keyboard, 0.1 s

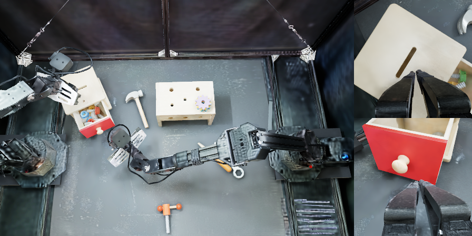R -224 963 277, -69 36 63, 67 -1 74, 0. L -345 867 407, 26 85 45, 87 -1 -49, 0. Camera 1025, 1 94 33, 100 -1 0

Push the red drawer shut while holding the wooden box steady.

-
